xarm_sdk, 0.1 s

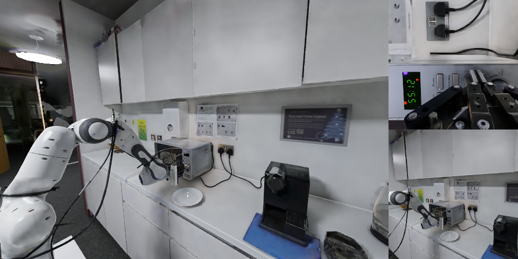R 779 -50 124, 96 -27 -1, -1 0 -100, 4. Camera -7 -703 540, 80 59 -13, 59 -81 -2
arm.set_servo_cartesian([779.3, -50.3, 123.6, -90.7, -0.3, -105.9])
arm.set_gripper_position(36)

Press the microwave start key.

arm.set_servo_cartesian([731.9, -45.6, 148.2, -90.1, -0.1, -105.8])
arm.set_gripper_position(430)
